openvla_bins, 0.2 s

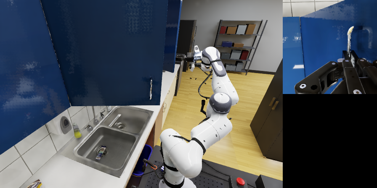R 256 -297 1161, -95 -3 32, -30 46 -84, 8. Camera 969, 0 -88 -48

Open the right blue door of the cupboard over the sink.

129 127 129 128 128 129 0
